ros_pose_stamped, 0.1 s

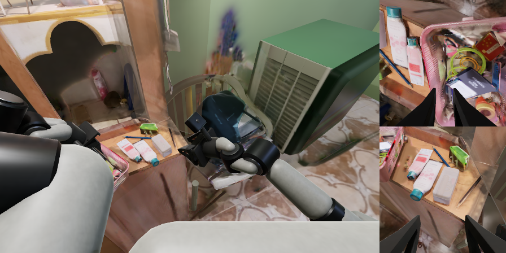R 435 78 112, 47 73 -50, 84 -54 0, 50. L 386 336 133, 21 -17 -96, -72 64 -27, 19. Base. Camera 66 61 581, 69 1 -72, 0 -100 -1
right_pose: {position: {x: 0.4352, y: 0.0775, z: 0.1119}, orientation: {x: -0.761, y: -0.415, z: -0.438, w: 0.238}}
right_gripper: {position: 0.0500}
left_pose: {position: {x: 0.3864, y: 0.3358, z: 0.1329}, orientation: {x: -0.407, y: 0.903, z: -0.123, w: 0.061}}
left_gripper: {position: 0.0188}
base: {forward: 0.0000, left: 0.0000, turn_left: 0.000}

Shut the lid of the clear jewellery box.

right_pose: {position: {x: 0.4353, y: 0.0774, z: 0.1118}, orientation: {x: -0.761, y: -0.415, z: -0.438, w: 0.237}}
right_gripper: {position: 0.0506}
left_pose: {position: {x: 0.3852, y: 0.3346, z: 0.1323}, orientation: {x: -0.407, y: 0.903, z: -0.123, w: 0.060}}
left_gripper: {position: 0.0182}
base: {forward: 0.0000, left: 0.0000, turn_left: 0.001}
